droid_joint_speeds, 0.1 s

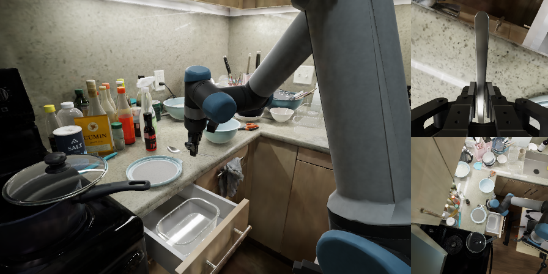R joints -202 -66 113 -151 -93 137, 595 -108 55, 20 -15 -97, -33 92 -21, 10. Camera 103 429 420, 58 -71 -39, -77 -63 0

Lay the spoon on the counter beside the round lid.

[-0.01, 0.25, -0.26, 0.00, -0.01, 0.67, 1.00]
